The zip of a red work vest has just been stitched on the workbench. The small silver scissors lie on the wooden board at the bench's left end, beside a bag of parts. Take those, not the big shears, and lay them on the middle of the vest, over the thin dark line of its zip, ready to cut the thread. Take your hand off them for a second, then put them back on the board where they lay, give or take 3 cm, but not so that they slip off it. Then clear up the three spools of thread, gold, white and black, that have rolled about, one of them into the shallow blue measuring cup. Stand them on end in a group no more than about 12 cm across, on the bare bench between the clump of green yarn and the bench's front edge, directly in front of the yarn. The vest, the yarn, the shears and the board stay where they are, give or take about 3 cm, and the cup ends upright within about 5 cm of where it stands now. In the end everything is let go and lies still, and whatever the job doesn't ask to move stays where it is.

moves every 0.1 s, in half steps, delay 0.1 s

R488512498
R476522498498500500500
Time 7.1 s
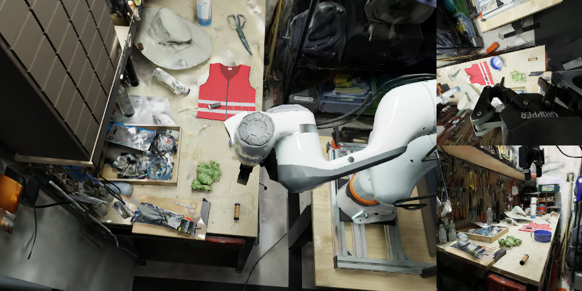C563 R523736357504597524470524408088e639668354

R445554492494500501500
R417580488489500502500
R391608486485502503500
R377626485484502501500
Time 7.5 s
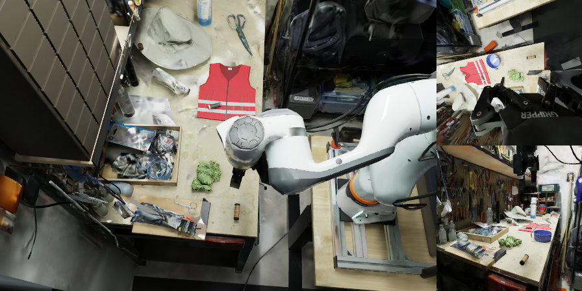C563 R516744356502597522471522407088e633668355

R371636484482504501500
R367636483482504501500
R365634481481504503478
R365632481481504503478
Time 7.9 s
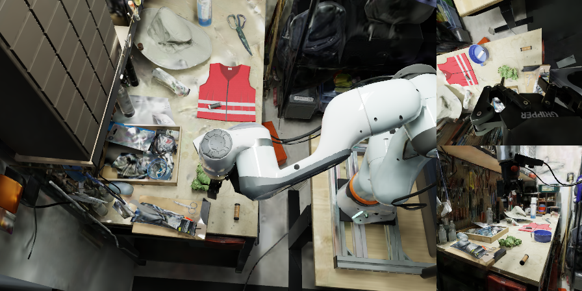C563 R498768354502599514471514405084e612671358

R365632481481504503460
R365634483482504501462
R373630484484504501468
R379624485486504501478
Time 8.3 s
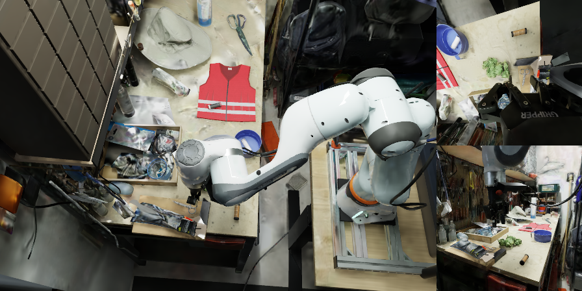C563 R484786351501600507471507405047e595677361

R400596489487502502489
R418570493491502502500
R443534498493500503500
R461508501
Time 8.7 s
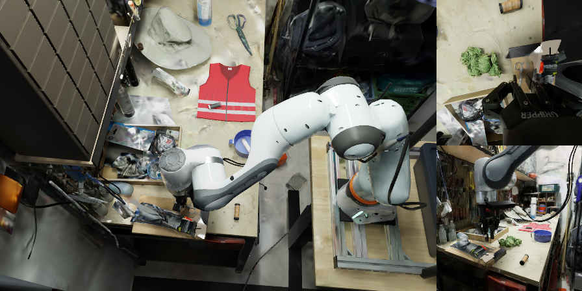C563 R471803349502600501469501405031e579686364

R473494501
R481488503
R485490503
R489494502
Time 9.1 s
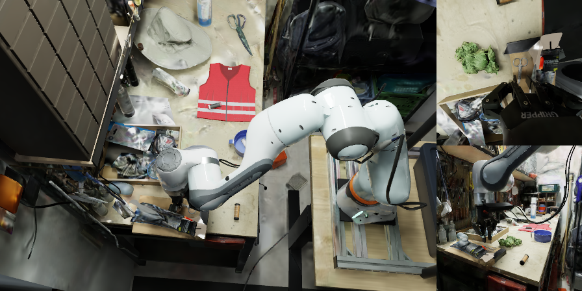C563 R469802350500600500470500405031e577688364

R494498501
hold
hold
hold
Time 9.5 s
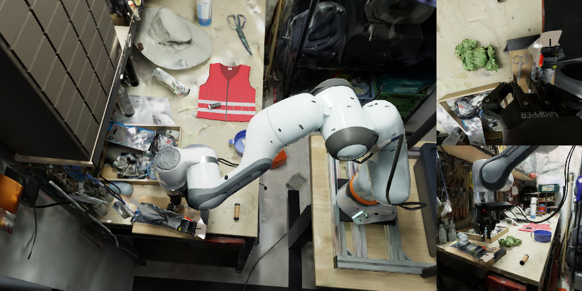C563 R468802350500600500470500405031e577688364

hold
hold
hold
hold
hold
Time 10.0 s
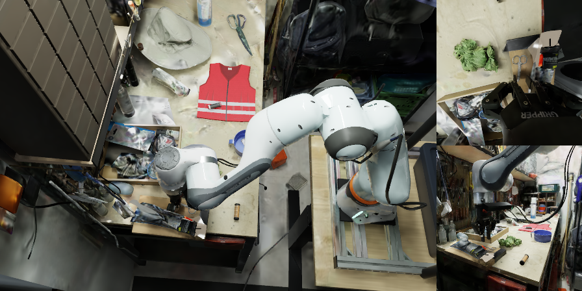C563 R468802350500600499470499405031e577689364

R502502500502502500500
R502504500
R500510500502506500500
R500516500502510500500
R498516500502510500500
R496518497502510500500
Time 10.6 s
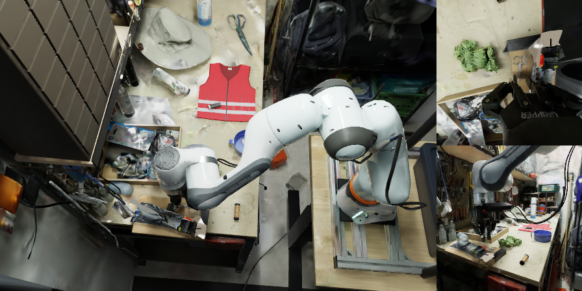C563 R468803350501600500469500405031e576689364

R495520495502510502500
R493516495502510502500
R491518494501510504500
R489520494501508504500
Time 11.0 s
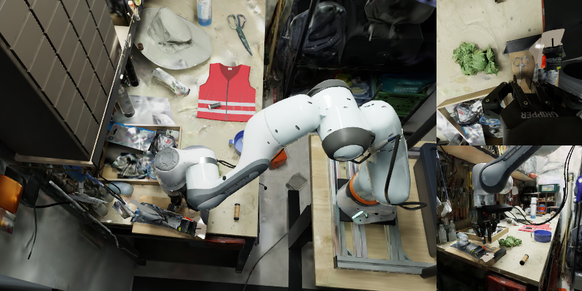C563 R469805350502600499466500406031e575690365

R489520494501506504500
R489522494501506504500
R489522494501506504500
R489522494503506505500
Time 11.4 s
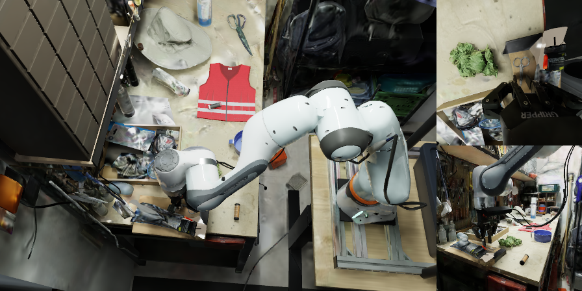C563 R469808350502600499465500406031e574691365

R489520494503504505500
R489520494503504505500
R489520496503504505500
R488520498503504505500
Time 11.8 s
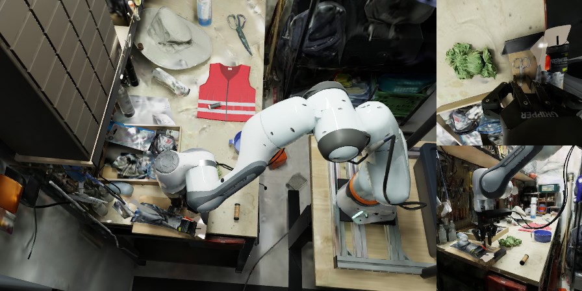C563 R469811350503600499465500406031e573692365

R488520498503504507500
R490524498503504505500
R500500500500500500500
hold
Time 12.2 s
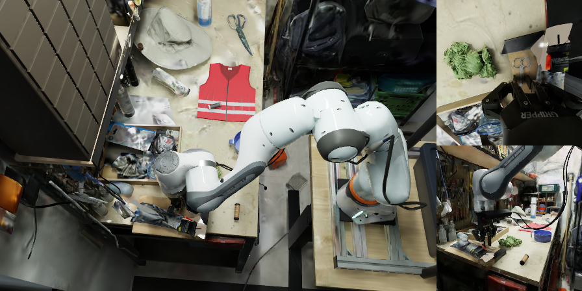C563 R468811350502600499464499407031e573692365

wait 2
R500502500
R500504500
R500504500500500500469
R500504500500500500469
R500506500500500500473
R502506500500500500483
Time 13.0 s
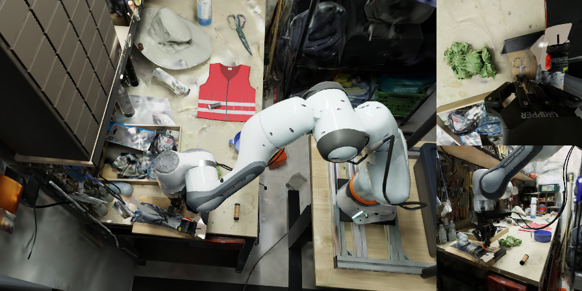C563 R468811350502600498464499407012e573692365

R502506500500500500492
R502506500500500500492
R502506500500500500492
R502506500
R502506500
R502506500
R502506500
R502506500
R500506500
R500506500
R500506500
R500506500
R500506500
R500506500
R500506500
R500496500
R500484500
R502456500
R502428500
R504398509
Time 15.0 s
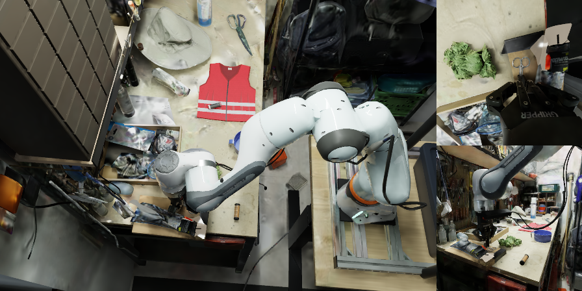C563 R468810350503600498464499407008e574691365

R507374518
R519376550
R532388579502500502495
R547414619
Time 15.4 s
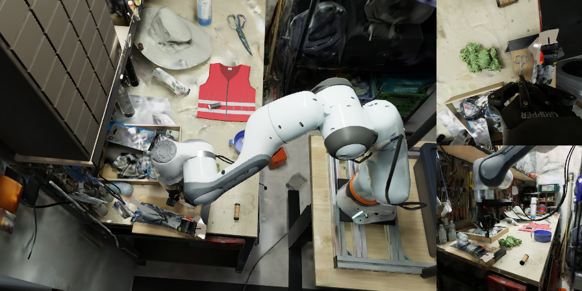C563 R468798354502600498465499407000e578688365

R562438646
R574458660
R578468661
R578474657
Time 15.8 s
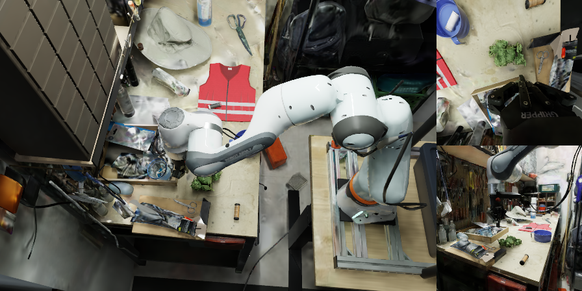C563 R474791377502600499464499407000e584683370

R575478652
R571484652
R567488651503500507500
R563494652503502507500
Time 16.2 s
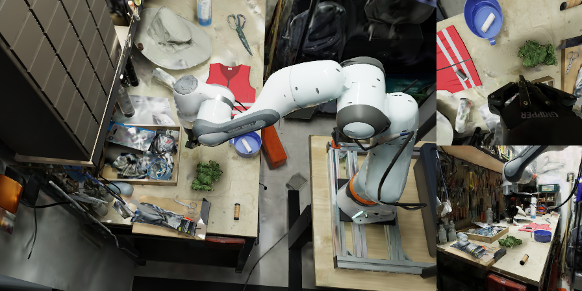C563 R485791406504600498464500407000e590681376

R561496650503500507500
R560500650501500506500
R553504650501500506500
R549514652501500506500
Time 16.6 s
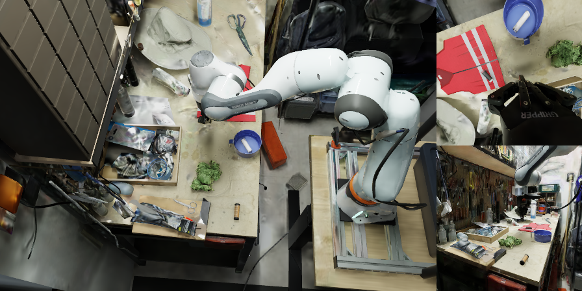C563 R494793428503600499463500407000e592681381

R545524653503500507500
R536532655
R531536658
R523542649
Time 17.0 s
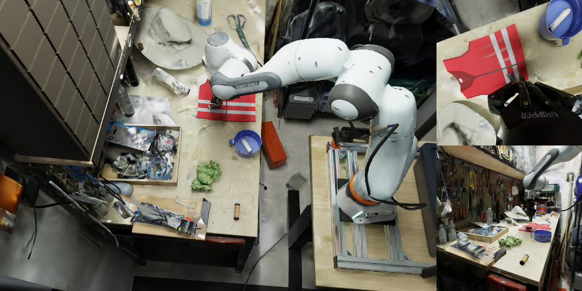C563 R505799452502600499463500407000e592684389

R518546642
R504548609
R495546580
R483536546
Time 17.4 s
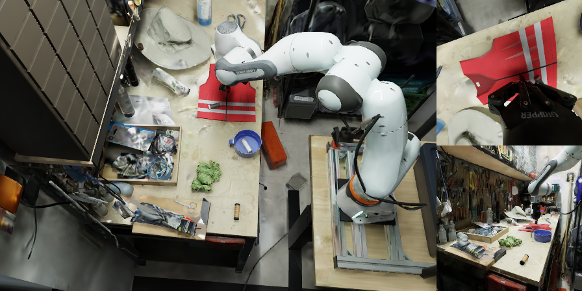C563 R512808471502600499463500407000e589690398

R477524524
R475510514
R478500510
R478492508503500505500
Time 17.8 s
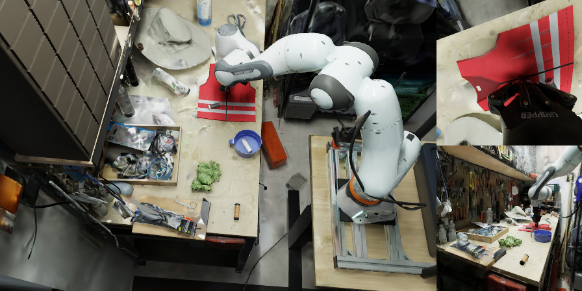C563 R512814475502600499463500407000e587694401

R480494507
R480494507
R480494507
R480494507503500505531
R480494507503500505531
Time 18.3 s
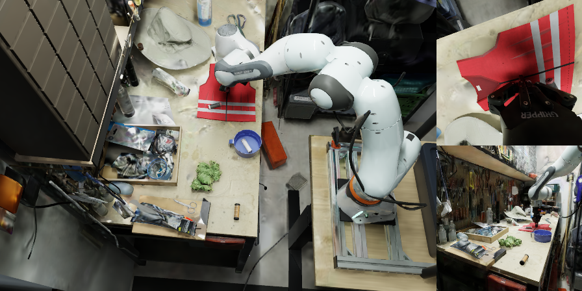C563 R512815475502600499463500407002e587695401

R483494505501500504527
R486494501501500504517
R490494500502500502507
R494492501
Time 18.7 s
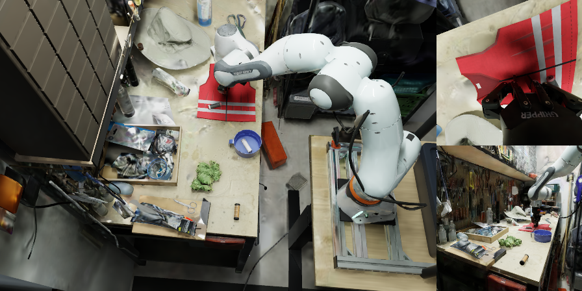C563 R510815476501600500463500407031e586695402

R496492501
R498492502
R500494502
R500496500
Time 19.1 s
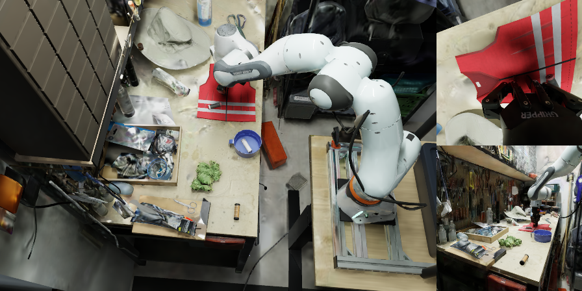C563 R509814476500600500464500407031e586695402

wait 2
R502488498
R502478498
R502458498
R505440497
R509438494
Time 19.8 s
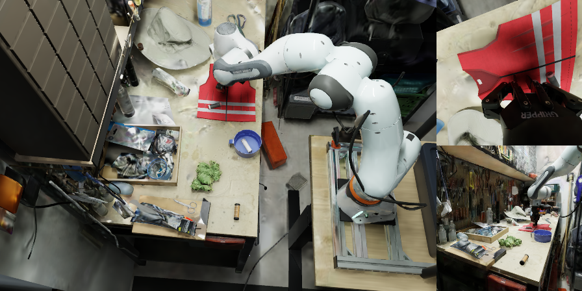C563 R508812477499600501464501407031e587695401

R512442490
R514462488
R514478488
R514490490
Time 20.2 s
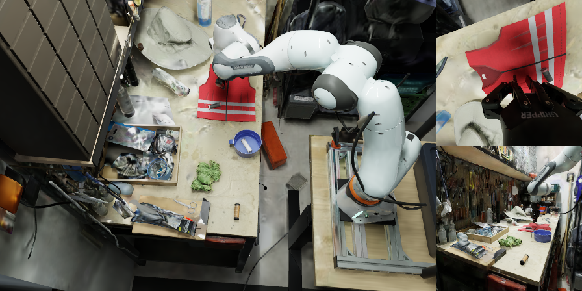C563 R508805477499600501464501407031e588692400

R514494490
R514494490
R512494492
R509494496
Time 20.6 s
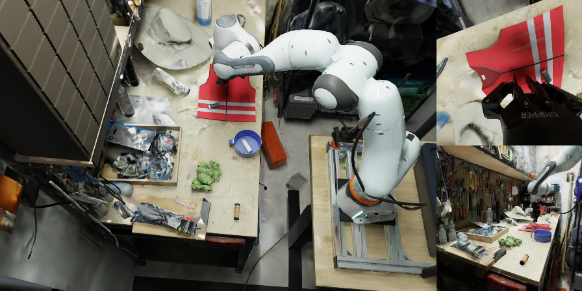C563 R508804476500600500464500407031e588692400

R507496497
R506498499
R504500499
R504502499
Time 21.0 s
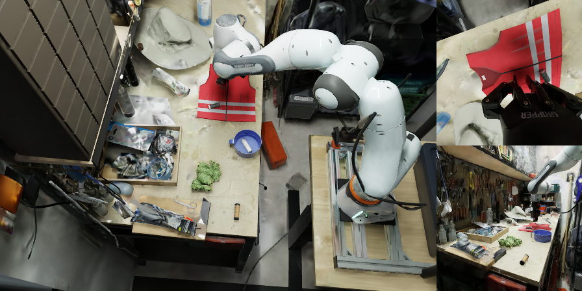C563 R509804476500600500463500407031e589692399

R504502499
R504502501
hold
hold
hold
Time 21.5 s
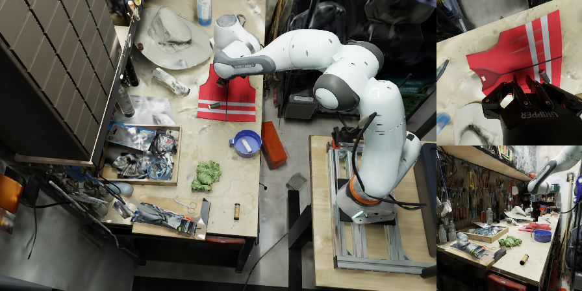C563 R509804476501600500463500407031e589691399

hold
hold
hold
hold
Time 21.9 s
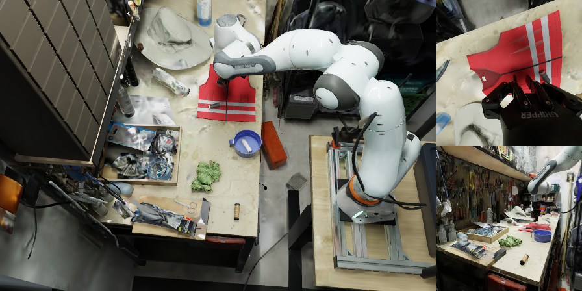C563 R510804476501600500463500407031e589691399

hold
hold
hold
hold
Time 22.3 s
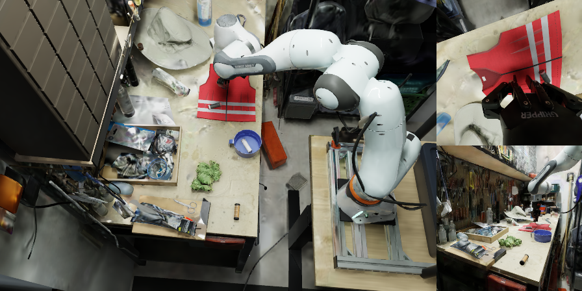C563 R510804476501600500463500407031e589691399

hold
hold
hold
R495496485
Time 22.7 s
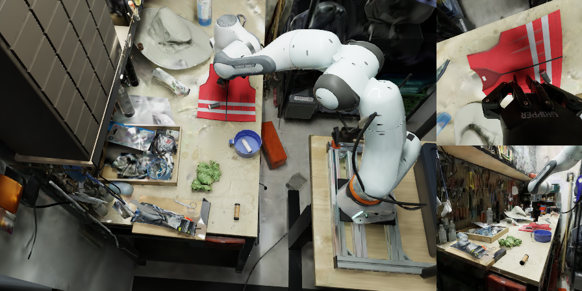C563 R509804476500600500463500407031e589691399

R491492472
R478484435500502500500
R469474403
R460468368
R454464345500502500500
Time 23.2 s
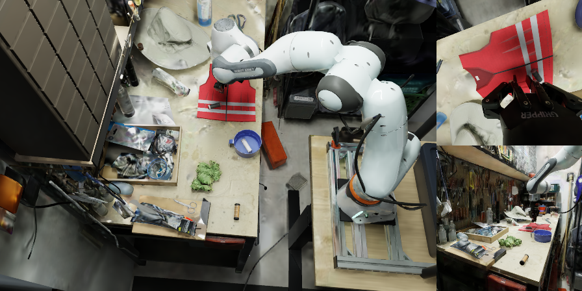C563 R505802465500600500462500407031e590688395

R454466335
R458470333500504500500
R461476338
R461482340
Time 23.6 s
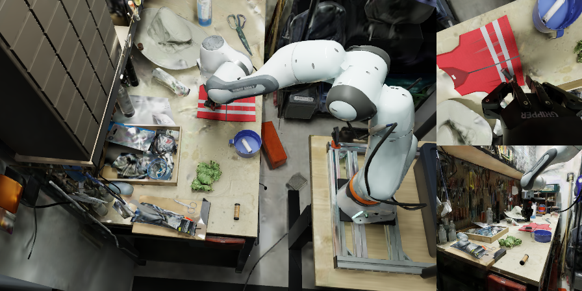C563 R497798442500600499462499408031e591684387

R460486342
R456490343502504498500
R456492343
R454494345
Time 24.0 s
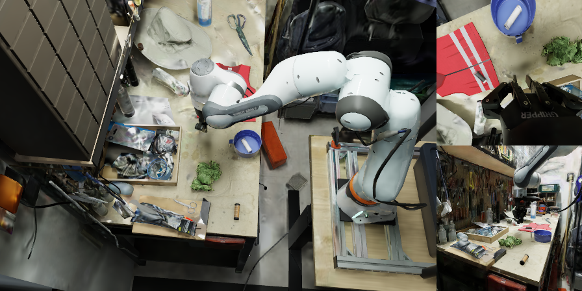C563 R488795414500600500461500408031e591680378

R452498344
R449500346
R449506346500504500500
R445510347
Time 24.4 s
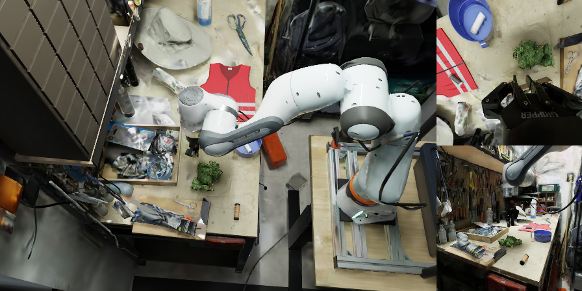C563 R482795391500600500460500408031e590680373

R441518349
R435524349
R430530361
R429534371
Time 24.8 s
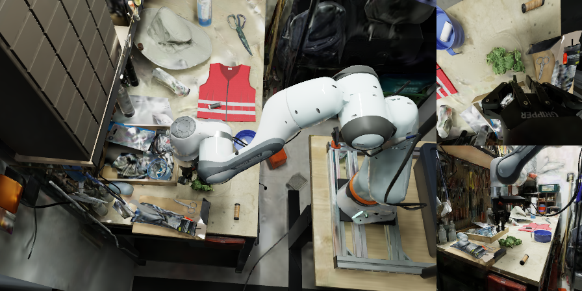C563 R476796364499600500459500409031e586682367

R439532403
R448528431
R460520464
R468512486
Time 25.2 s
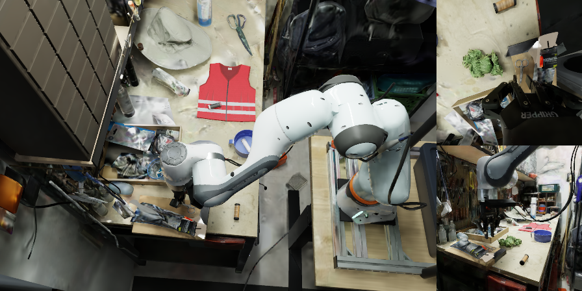C563 R471799351499600500459500409031e581685364

R476506498
R480504498
R484504499
R484506499
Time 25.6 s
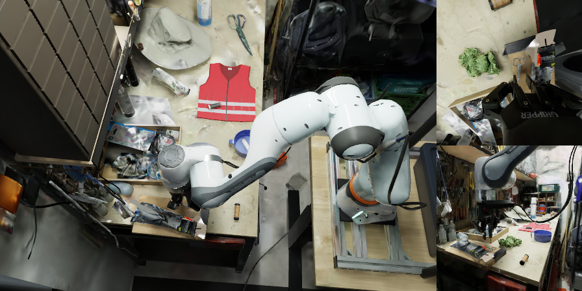C563 R470800350498600500459499409031e579686364

R488506500
R490506498
R494502499
hold
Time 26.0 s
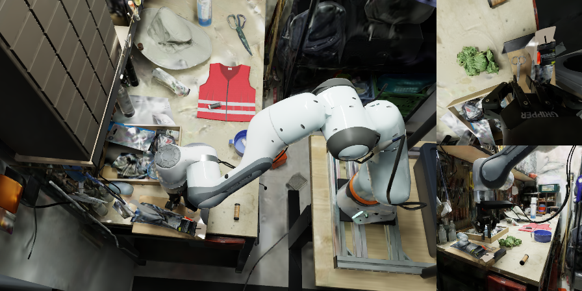C563 R468801350500600499459500409031e578688364

hold
R502496500
R504498501
R504498501
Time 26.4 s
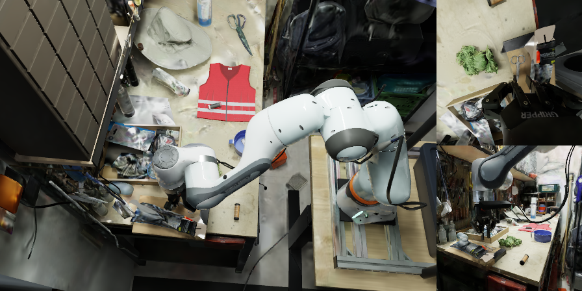C563 R467800350500600500459500409031e577688364

R504498501
R504498501
R504498501
R504498501
R504498501
R504498501
R504498501
R504498501
R504498501
R504498501
R504500501
R504500501
R504500501
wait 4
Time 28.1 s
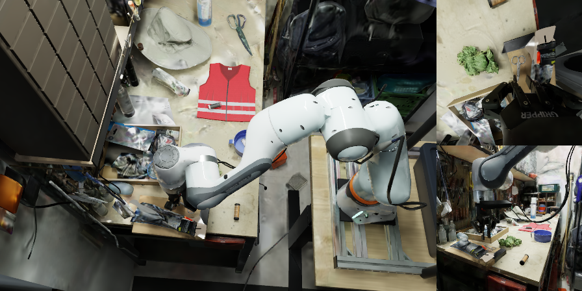C563 R468801350500600500459500409031e577688364

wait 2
R500504500
R498506500
R498510500500502500500
R496514499
R494520499500502502493
R492524499500502502493
R490524498
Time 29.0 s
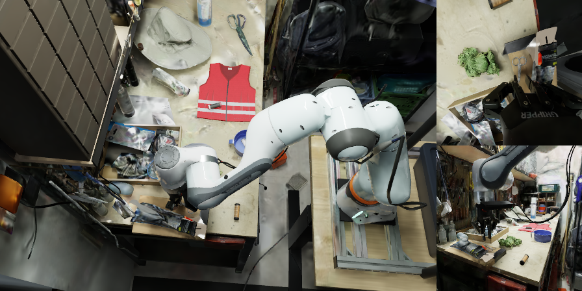C563 R469802350501600500458501409023e577688364

R486526497
R484528497500502502500
R482528497
R482528497
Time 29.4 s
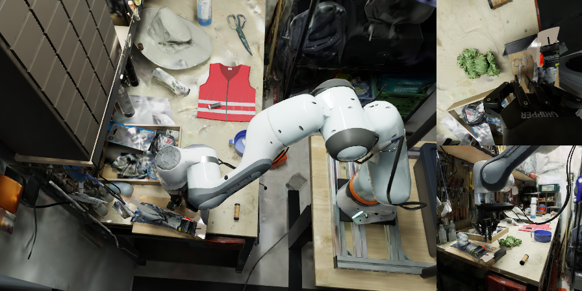C563 R470804351502600500458501409023e577688364

R480530496
R480528496
R482528497
R482528499
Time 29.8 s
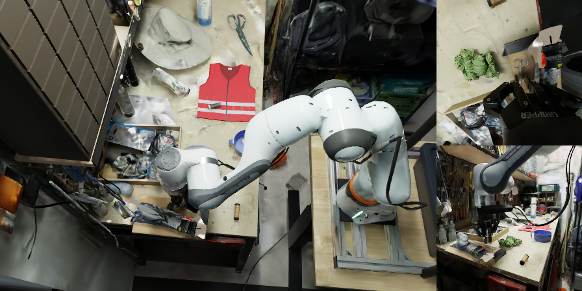C563 R469806351502600500457501410023e576689364

R482528499
R482528497
R482528497
R484530497
